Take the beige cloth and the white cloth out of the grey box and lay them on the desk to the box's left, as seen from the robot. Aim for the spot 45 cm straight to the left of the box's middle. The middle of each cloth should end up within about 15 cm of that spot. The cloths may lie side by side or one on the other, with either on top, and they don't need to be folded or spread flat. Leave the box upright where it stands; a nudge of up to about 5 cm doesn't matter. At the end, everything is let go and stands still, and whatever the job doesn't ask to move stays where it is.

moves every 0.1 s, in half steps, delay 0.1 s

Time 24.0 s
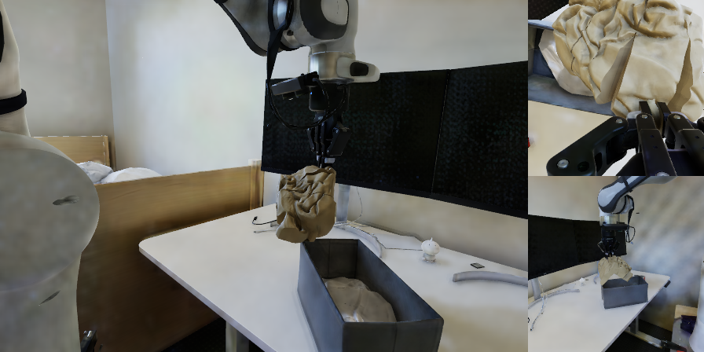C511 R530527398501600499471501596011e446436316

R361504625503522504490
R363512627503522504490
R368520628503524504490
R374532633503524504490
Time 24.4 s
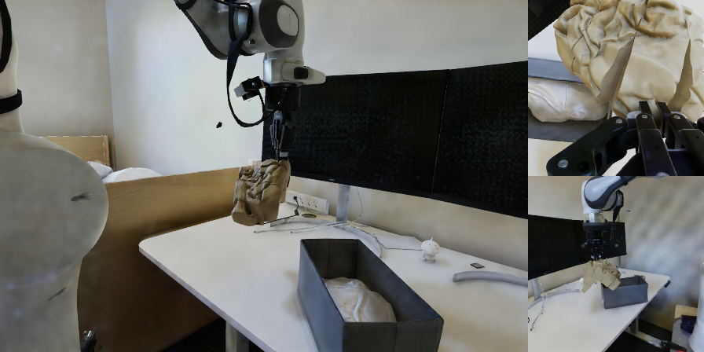C511 R509527416502600499481501598011e444436318

R379540641503524504490
R382548647503524506490
R383552651503524506490
R383556652503522506490
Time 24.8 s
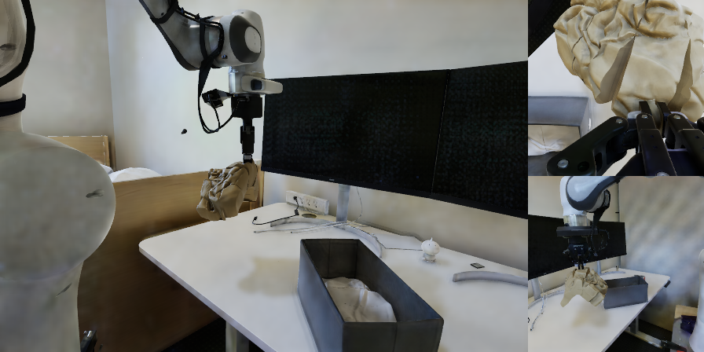C511 R489532433503600499492501600011e444437325

R381558655503522506490
R390580646503516506490
R401600636503510504490
R428630610
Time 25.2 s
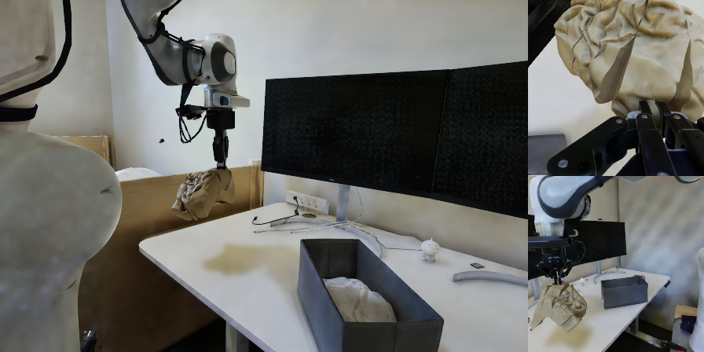C511 R470541451501600500501500600011e446441338

R451650587
R476654560
R491646541
R500624530
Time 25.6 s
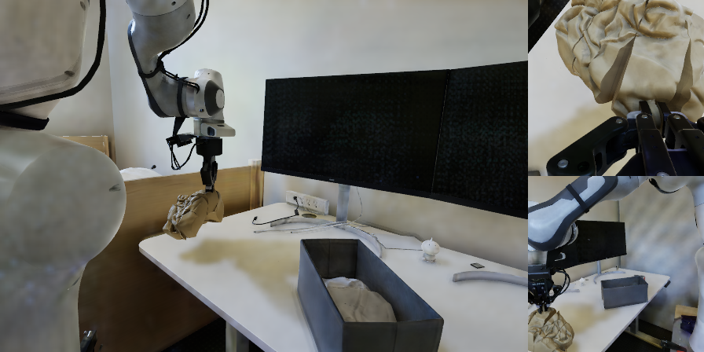C511 R462561461500600499502501600011e449447352

R503606522
R502584518
R502566514
R501546510
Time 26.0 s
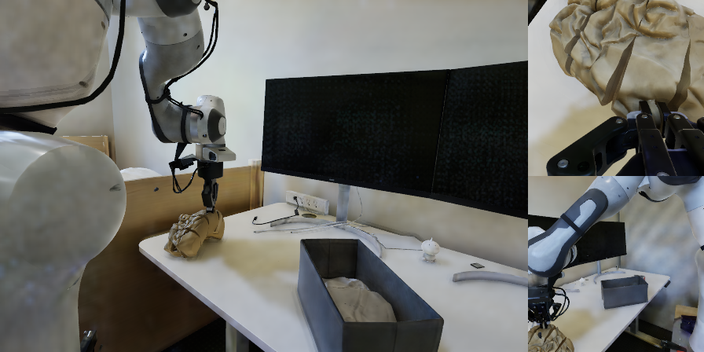C511 R462577463499600499502501600011e452453360

R501532508
R501524508502500498525
R503520506502500498525
R503518506500500498525
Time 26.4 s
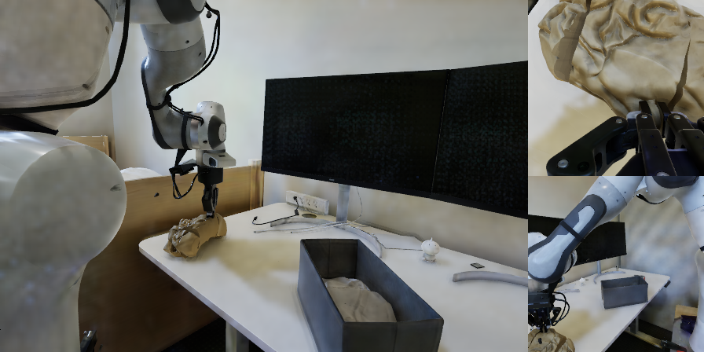C511 R462580464499600500502500600015e452454361

R503518504500500498516
R503518504500500498507
R503518504
R501518506
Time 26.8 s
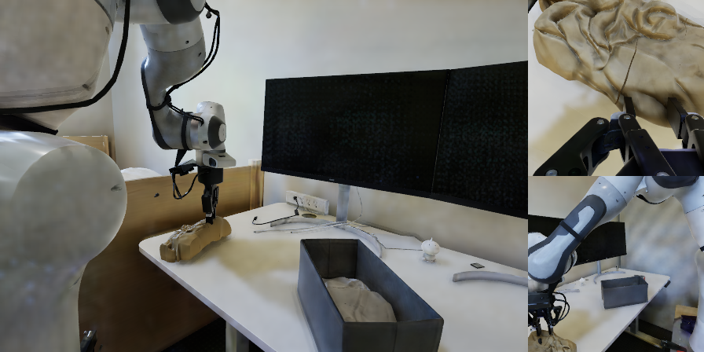C511 R462580464499600500502500600036e452454362

R501514506
R501508506
R501500504
R501496504
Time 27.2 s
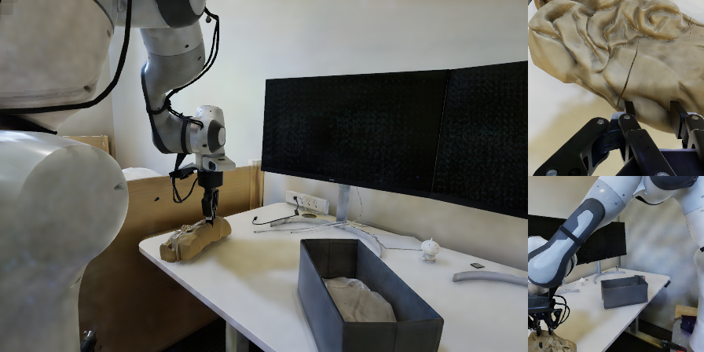C511 R462583464500600500502500600036e452455363

R501496504
hold
hold
hold
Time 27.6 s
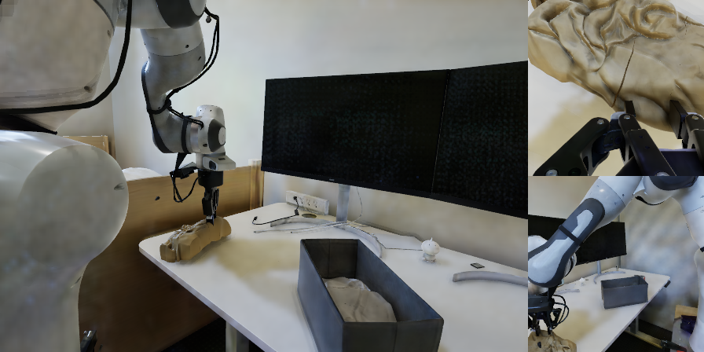C511 R462582465500600500502500600036e452455363

R499474496
R501448496
R512412482
R520384467
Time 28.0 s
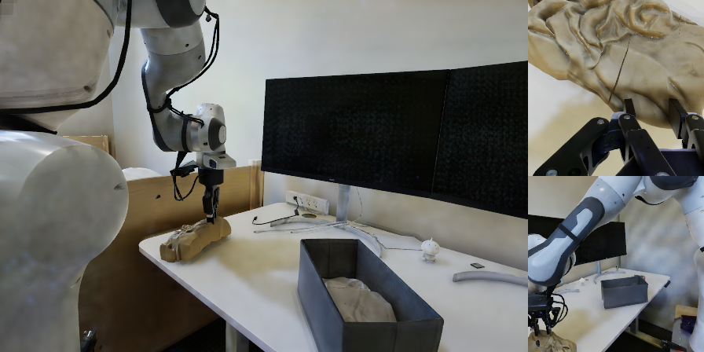C511 R462580466500600501502499600036e452454362

R549374431496496503500
R574376402496492503500
R600408368497484504500
R615440346497480504500
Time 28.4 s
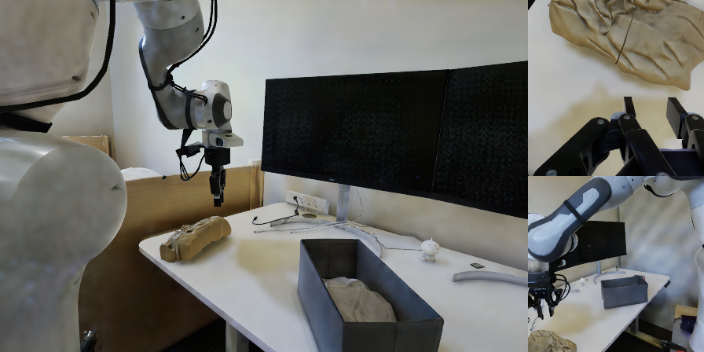C511 R471564461502600501502499600036e451448353

R617470331497476506500
R617488327497474506500
R613496332499474506500
R612496338501474506500
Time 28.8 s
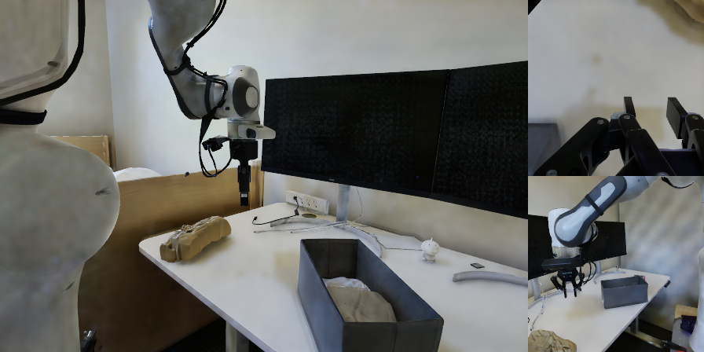C511 R491559441502600499493501600036e451442341

R611496344503474506500
R609496349504472503500
R610498353506472503500
R610498354506472503500
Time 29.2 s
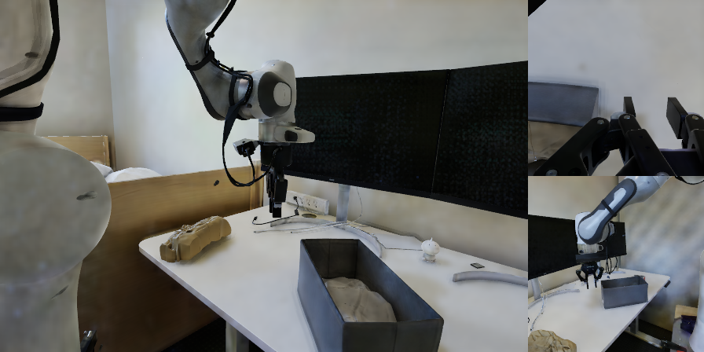C511 R512559419501600497482503598036e452440332

R607498359506474503500
R605498363504474503500
R597498376504476503500
R590498387506476503500
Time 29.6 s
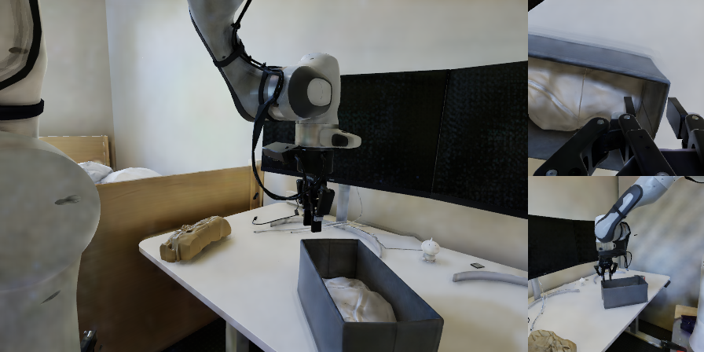C511 R531559399501600498472503596036e454439326

R576500403506478503500
R568500418506480501500
R554500436504482501500
R548502449504484501500
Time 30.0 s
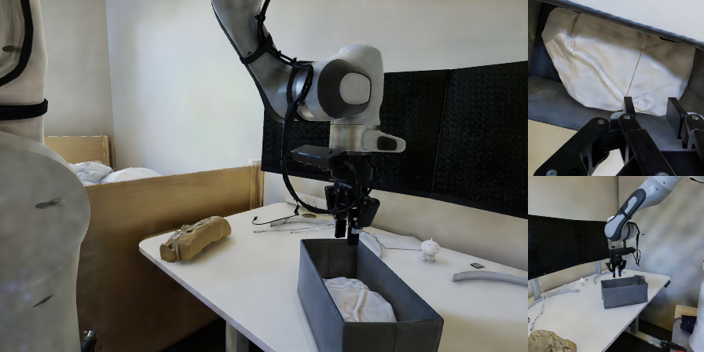C511 R544558383501600498464502593036e456439324

R531502472504488501500
R519504487504492501500
R508504499504494503500
R502504502504494503500
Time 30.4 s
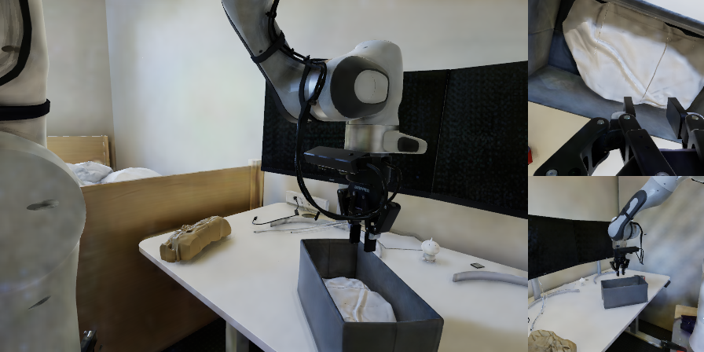C511 R549558378501600498461502592036e457439323

R502502502504494503500
R502502502504494501500
hold
hold
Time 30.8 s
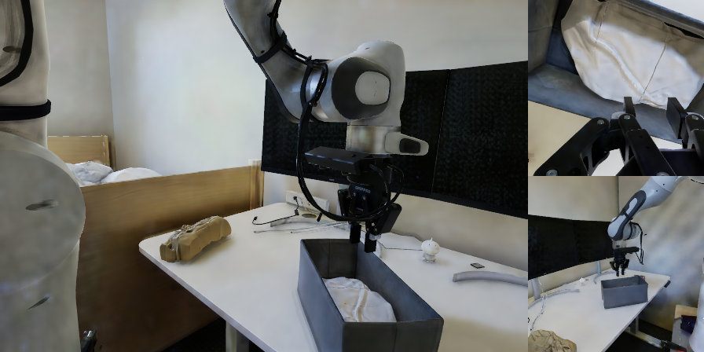C511 R549559378500600499459501591036e458439324

hold
hold
hold
hold
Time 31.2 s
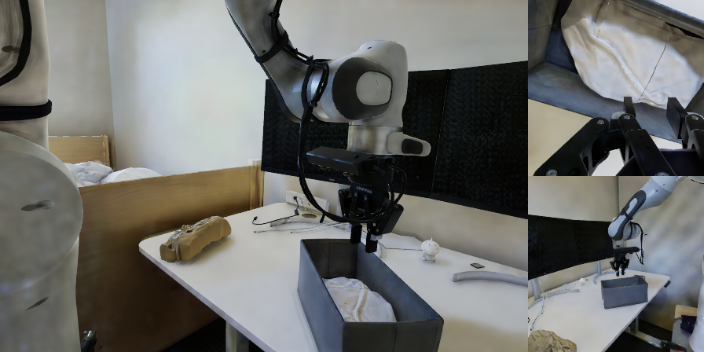C511 R549559378500600500458500591036e458439324

hold
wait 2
R501520504500502500500
R501542510500504500500
R502574512
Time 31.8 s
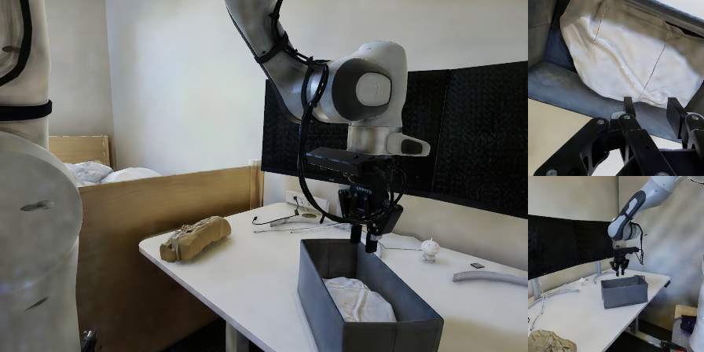C511 R550559379500600500458500591036e459439325

R502600512498506502500
R499614508
R499618504
R498604502
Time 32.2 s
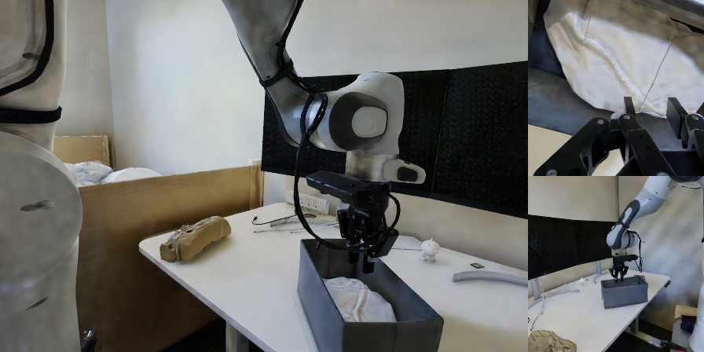C511 R550572380500600500461500592036e464442330

R498588500
R500564500
R500546498
R500526498
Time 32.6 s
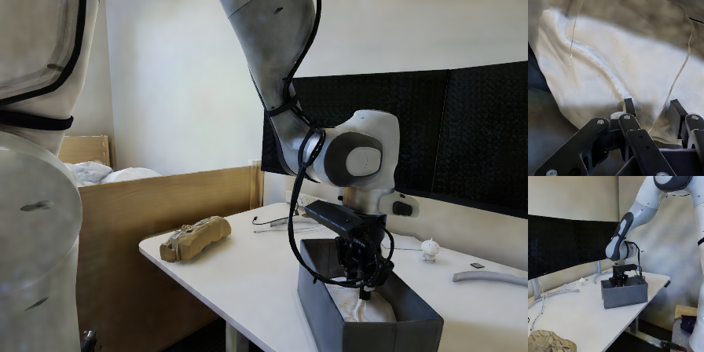C511 R550586380499600499461500592036e470446337

R498514500
R498512498502498500464
R498512498500498500464
R496512497500498500467
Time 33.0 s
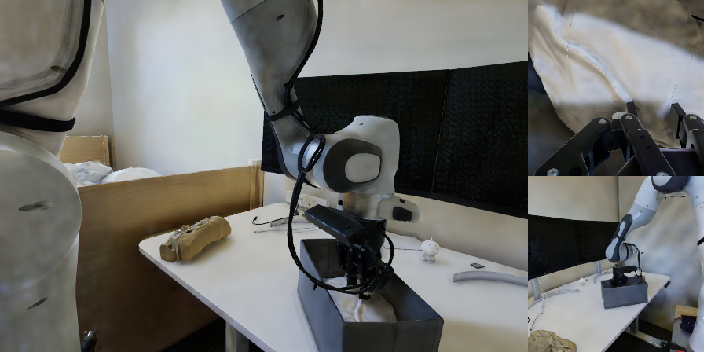C511 R550588381500600500461500592029e471447338

R493514495498498500476
R492512497498498500486
R490510499498498500489
R492500497498498500489
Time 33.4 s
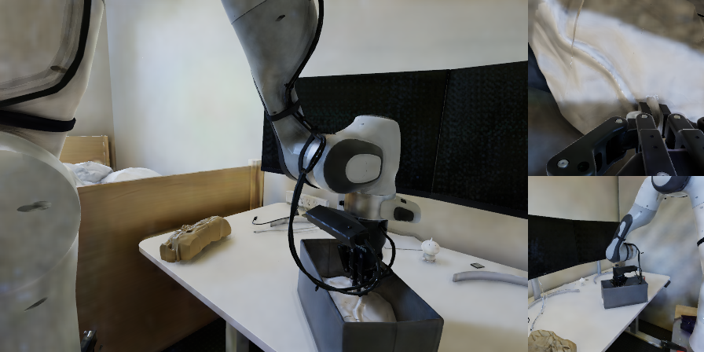C511 R551588381500600501461500592011e472447338

R492488497498500500489
R492466497
R492444497
R492410497
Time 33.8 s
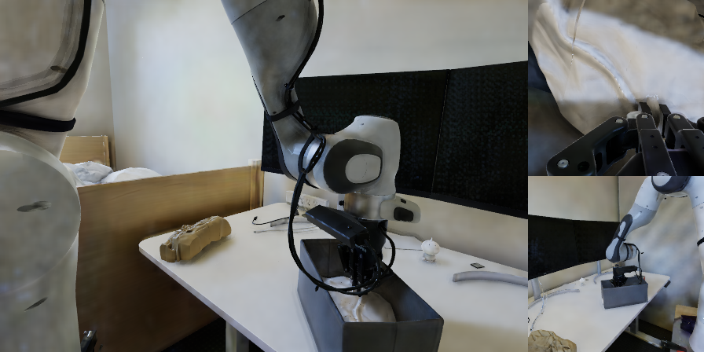C511 R551587381500600501461500592011e471447337

R489380495
R489348495
R491326493
R489316491
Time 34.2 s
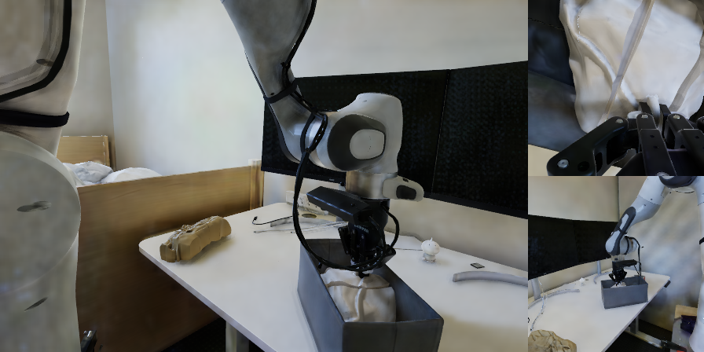C511 R551576382500600501459499591011e466443332

R489312489
R488322487
R488332487
R488352485496504501490
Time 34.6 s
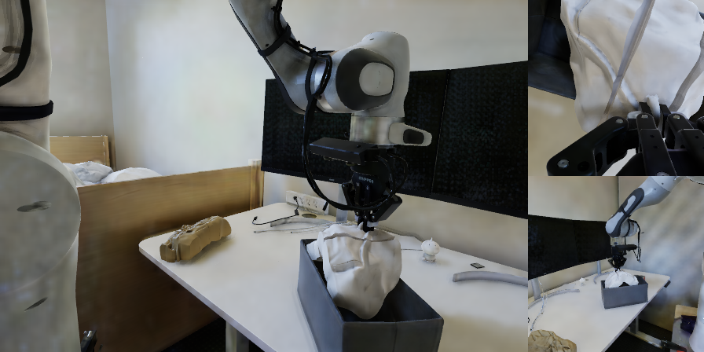C511 R551552382500600502459498591011e457439324

R490368485496504501490
R492408487494506501490
R492440487494506501490
R492466487494506501490
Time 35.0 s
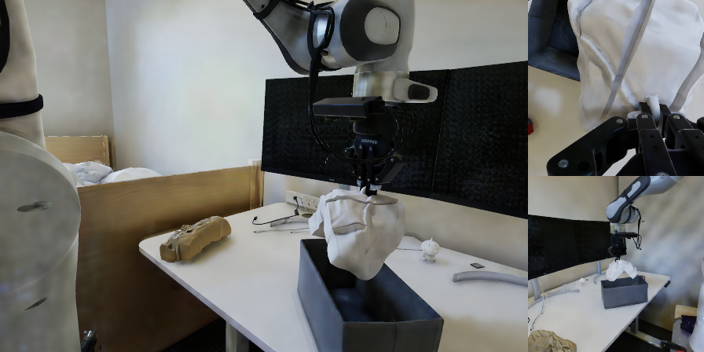C511 R551536382500600503458498591011e453437319

R492478487494506501490
R492478487494506501490
R492478487494506501490
R495478491496504501490
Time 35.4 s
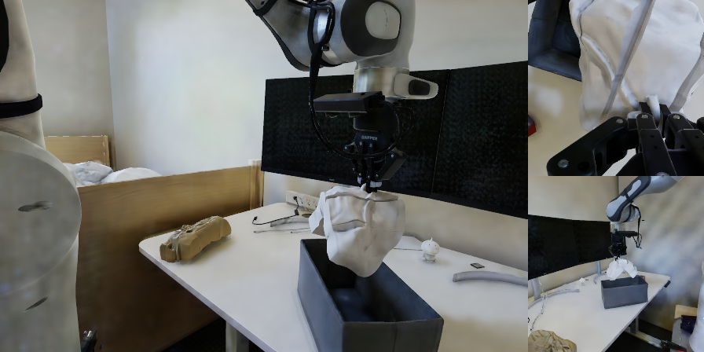C511 R550535381500600502459499591011e452437318

R495480495
R497488496
R497494496
hold
